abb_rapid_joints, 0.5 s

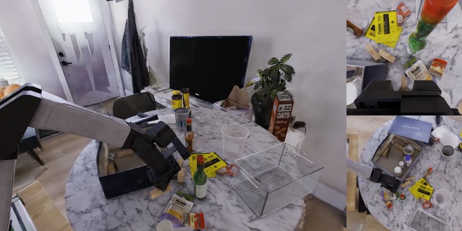R joints -16 115 75 -26 3 12, 406 -118 70, 39 -17 -90, -47 -88 -4, 12. Camera 131 -427 554, 67 58 -45, 63 -78 -6
MoveAbsJ [-16.3,114.6,75.5,-25.6,3.0,11.8], vmax, fine, tool0;
g_MoveTo 12.3;

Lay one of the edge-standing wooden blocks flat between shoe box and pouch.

MoveAbsJ [-27.3,102.6,51.8,-9.3,-19.1,22.3], vmax, fine, tool0;
g_MoveTo 0.0;
